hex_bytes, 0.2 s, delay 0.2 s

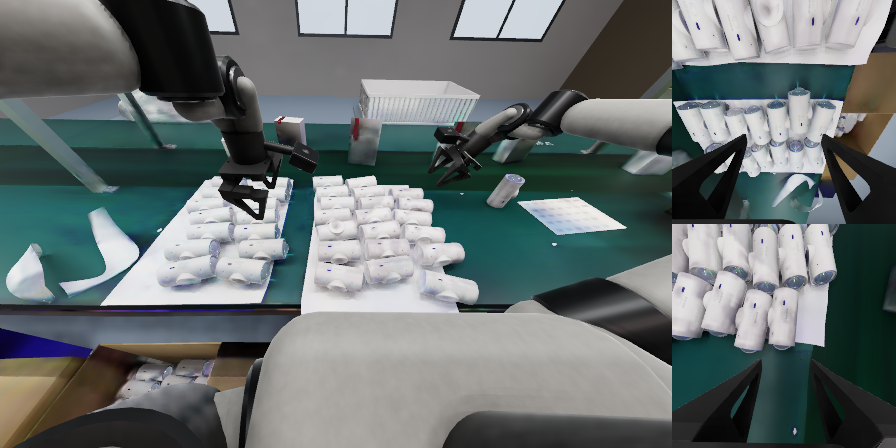R 297 296 479, -51 86 3, -10 -9 99, 58. L -137 237 293, -1 100 3, -1 3 -100, 89. Base. Camera 390, 1 72 69, 100 -2 0

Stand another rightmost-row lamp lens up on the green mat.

7CE7F582280B82D84B5BF800800800800800800026800800800
